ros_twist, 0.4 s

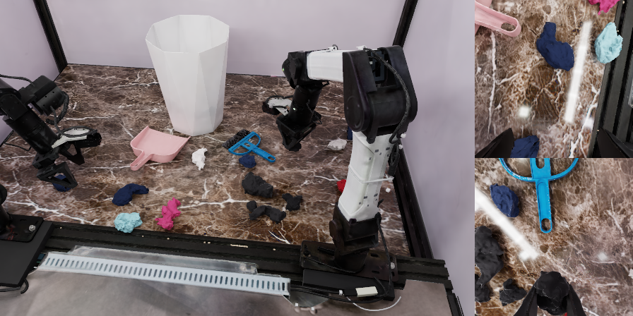R 293 -268 90, 8 12 -99, 77 -64 -2, 26. L 128 245 88, 0 -43 -91, -97 -22 10, 82. Camera -486 -221 767, 72 9 -69, 12 -99 0

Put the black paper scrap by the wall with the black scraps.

right_twist: {linear: {x: -0.124, y: 0.028, z: -0.050}, angular: {x: -0.01, y: 0.01, z: 0.00}}
right_gripper: {position: 0.019}
left_twist: {linear: {x: -0.016, y: -0.083, z: 0.002}, angular: {x: 0.26, y: 0.07, z: 0.34}}
left_gripper: {position: 0.082}
